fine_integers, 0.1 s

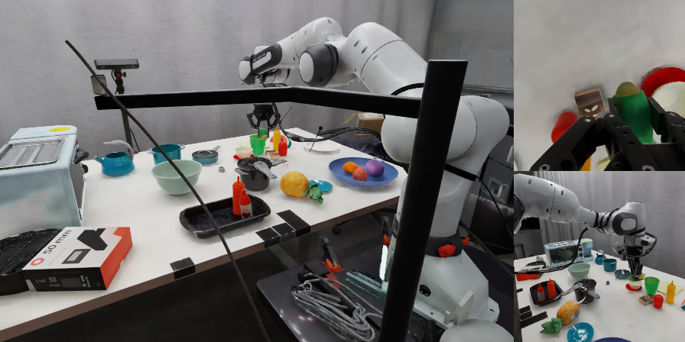R 792 -71 120, 1 0 -100, 48 88 1, 36. Camera -338 570 485, 82 -44 -38, -48 -88 0
79198,-7086,11964,7762,30352,114,3616

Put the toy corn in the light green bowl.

78878,-7457,12550,7812,30442,-106,0
